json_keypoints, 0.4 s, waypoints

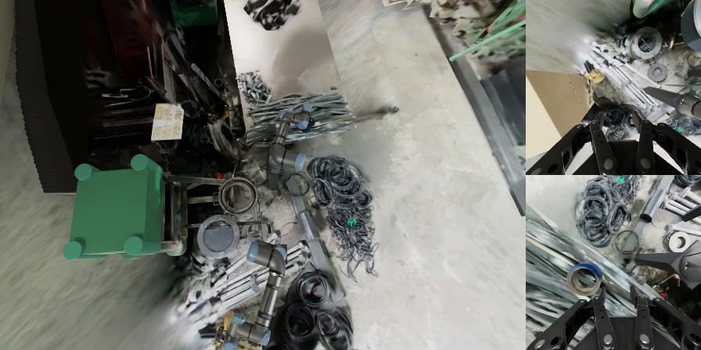R -230 -670 196, 0 4 -100, 67 74 3, 52. L 298 836 394, 0 0 -100, -34 -94 0, 60. Camera 119 366 2182, 0 -29 -96, -100 1 0
{"right": {"points": [-229.4, -674.5, 316.0, -254.1, -696.4, 195.0, -205.7, -642.7, 197.1]}, "left": {"points": [297.8, 836.3, 514.3, 284.5, 798.2, 394.4, 311.5, 873.7, 394.2]}}

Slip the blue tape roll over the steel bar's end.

{"right": {"points": [-254.7, -742.6, 291.7, -276.8, -770.6, 171.6, -232.2, -713.7, 171.9]}, "left": {"points": [297.9, 836.4, 514.2, 284.6, 798.5, 394.3, 311.4, 873.6, 394.1]}}
